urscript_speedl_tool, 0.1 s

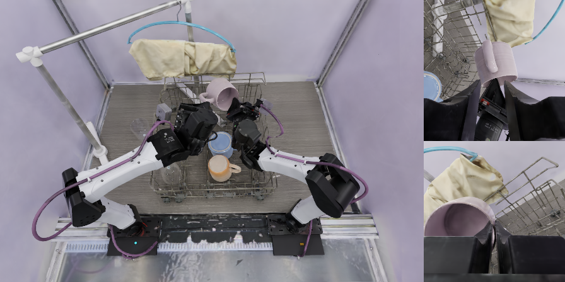R 78 664 553, 11 -11 99, 78 62 -2, 6. L -39 610 474, -6 29 95, 29 -91 30, 37. Camera 953, -2 87 50, 100 2 0

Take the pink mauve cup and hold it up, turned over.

speedl(in_tool([-0.022, -0.002, -0.026, 0.00, 0.04, 0.17]), a=5) # right
rq_move(255) # right
speedl(in_tool([-0.014, 0.008, -0.017, -0.03, 0.01, -0.05]), a=5) # left
rq_move(147) # left
